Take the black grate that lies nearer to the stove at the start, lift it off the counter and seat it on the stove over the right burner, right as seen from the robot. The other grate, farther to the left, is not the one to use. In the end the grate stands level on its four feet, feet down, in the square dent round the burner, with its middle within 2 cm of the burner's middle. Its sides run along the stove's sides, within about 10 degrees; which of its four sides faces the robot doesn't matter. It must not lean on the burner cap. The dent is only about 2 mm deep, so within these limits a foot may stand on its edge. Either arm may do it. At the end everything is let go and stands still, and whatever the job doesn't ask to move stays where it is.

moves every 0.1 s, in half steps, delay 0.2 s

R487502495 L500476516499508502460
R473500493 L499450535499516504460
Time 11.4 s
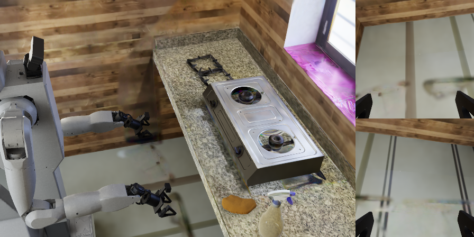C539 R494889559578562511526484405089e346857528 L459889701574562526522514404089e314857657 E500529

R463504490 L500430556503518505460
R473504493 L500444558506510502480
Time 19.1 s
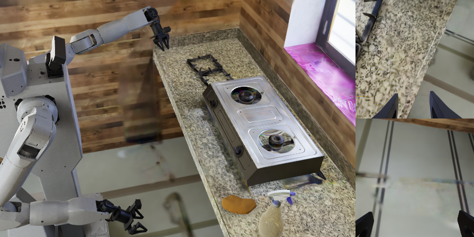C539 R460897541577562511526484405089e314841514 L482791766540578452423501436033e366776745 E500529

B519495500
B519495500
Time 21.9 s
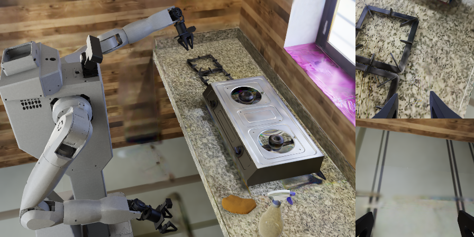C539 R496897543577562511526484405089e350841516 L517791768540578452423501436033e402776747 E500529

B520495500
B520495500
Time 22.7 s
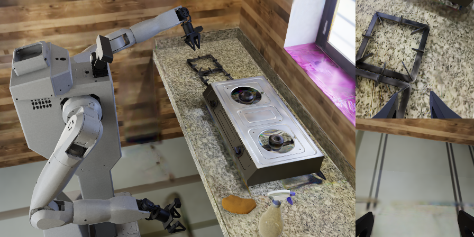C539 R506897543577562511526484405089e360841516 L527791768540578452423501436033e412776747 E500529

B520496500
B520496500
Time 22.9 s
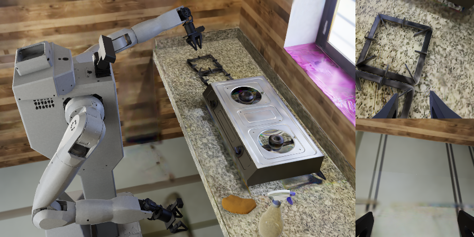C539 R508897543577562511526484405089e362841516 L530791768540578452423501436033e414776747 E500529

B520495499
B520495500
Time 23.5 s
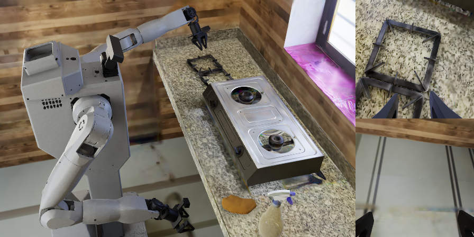C539 R516897543577562511526484405089e370841517 L537791768540578452423501436033e422776748 E500529

B520496500
B520496500
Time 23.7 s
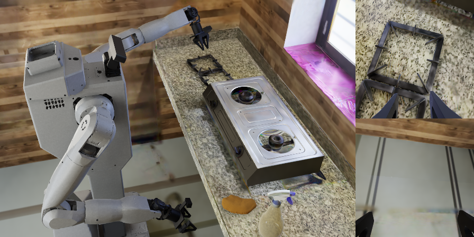C539 R518897543577562511526484405089e372841517 L539791768540578452423501436033e424776748 E500529

B515497500
B510497499
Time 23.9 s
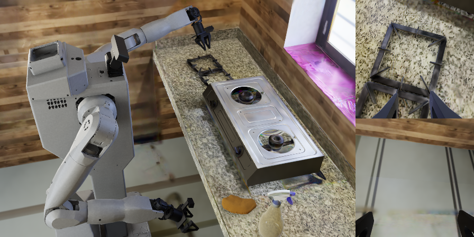C539 R520897543577562511526484405089e374841517 L542791769540578452423501436033e426776748 E500529

B505498500
hold
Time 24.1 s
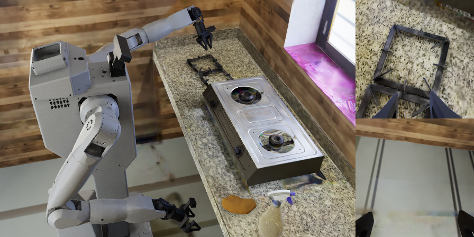C539 R523897544577562511526484405089e377841517 L544791769540578452423501436033e429776748 E500529

hold
hold
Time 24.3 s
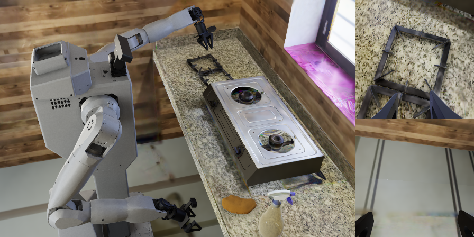C539 R524897544577562511526484405089e377841517 L545791769540578452423501436033e430776748 E500529

L494524484505508503500
L486550467511516507500
L482562458514518510500
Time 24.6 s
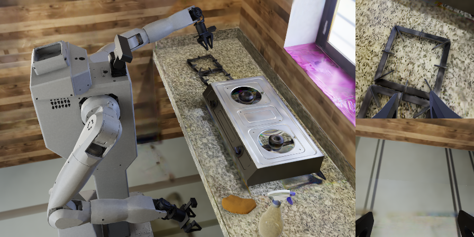C539 R524897544577562511526484405089e377841517 L545791768539579453422501437033e429776748 E500529

L479568462513516512500
L480562464512516509500e480496505
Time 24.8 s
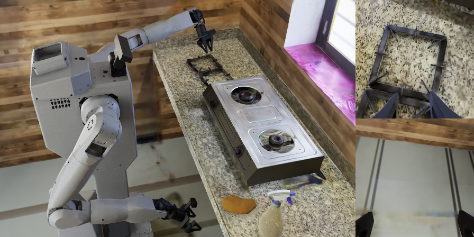C539 R524897544577562511526484405089e377841517 L544795764535581453418502442033e428777748 E500529

L483554469513516507500e482492508
L488524484507510504500
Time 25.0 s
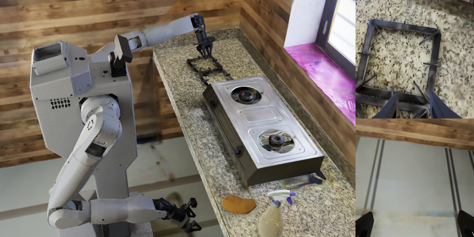C539 R524897544577562511526484405089e377841517 L542803760528585455415501447033e427778748 E500529

L495506488506506500500
L493516488508506502500
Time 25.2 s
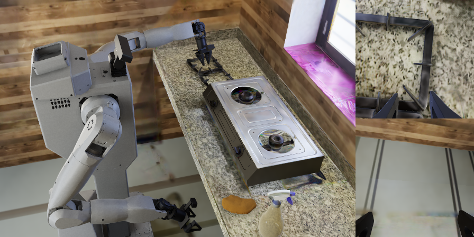C539 R524897544577562511526484405089e377841517 L540810756523587457412499452033e425778749 E500529

L491524485507508504500
L491528485505508503500
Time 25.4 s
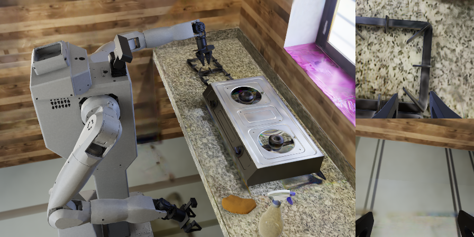C539 R524897544577562511526484405089e377841517 L540809755523588458411501454033e425778749 E500529

L493522488503506503500e493488504
L496516491503504503500e495484505
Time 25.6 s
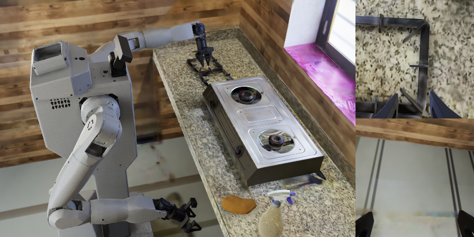C539 R524897544577562511526484405089e377841517 L539812754521589460410501456033e424778749 E500529

L497500497
L502488499503502497500
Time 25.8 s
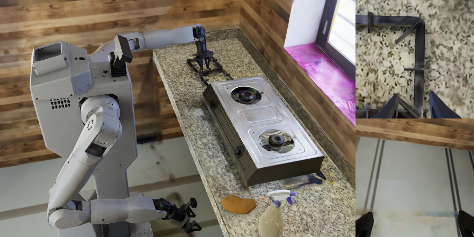C539 R524897544577562511526484405089e377841517 L539815752518590460409500458033e424778749 E500529

L497502497504504501500
L495510495
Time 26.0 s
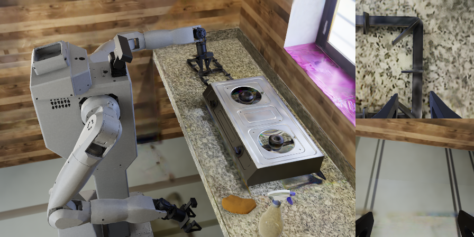C539 R524897544577562511526484405089e377841517 L538816751517590461409500459033e424777749 E500529

L499506496
hold
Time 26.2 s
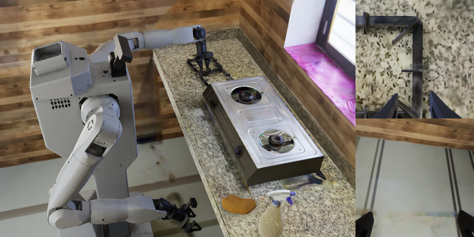C539 R524897544577562511526484405089e377841517 L538816751517591462408500460033e423776750 E500529

Le497490503
Le497490503
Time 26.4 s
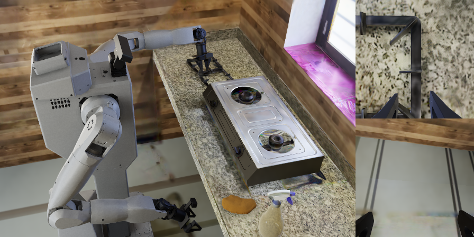C539 R524897544577562511526484405089e377841517 L538817751516591462408500460033e423776750 E500529

L501492502
L501492504
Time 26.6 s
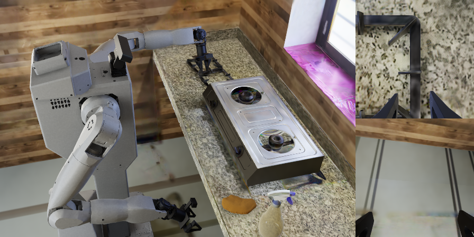C539 R524897544577562511526484405089e377841517 L538818750515591462408499461033e423776750 E500529

hold
L498506500
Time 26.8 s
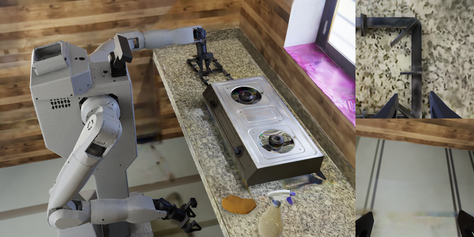C539 R524897544577562511526484405089e377841517 L538816751517591462408500461033e423776750 E500529

hold
hold
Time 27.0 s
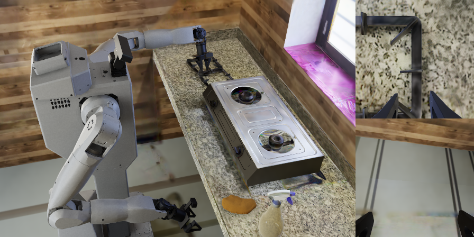C539 R524897544577562511526484405089e377841517 L538817751516591462408500461033e423775750 E500529

hold
hold
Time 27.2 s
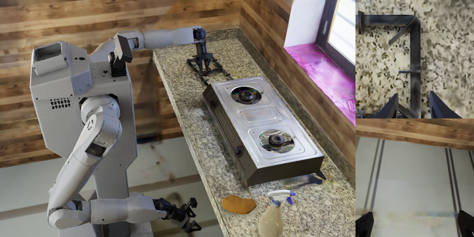C539 R524897544577562511526484405089e377841517 L538817751516591462408499461033e423775750 E500529

hold
hold
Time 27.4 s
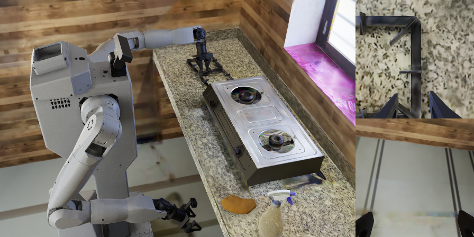C539 R524897544577562511526484405089e377841517 L538817751516591462408500461033e423775750 E500529

L499518496508500502500
L500536494515500504500
L498548493515500506500
L500546494511500505500
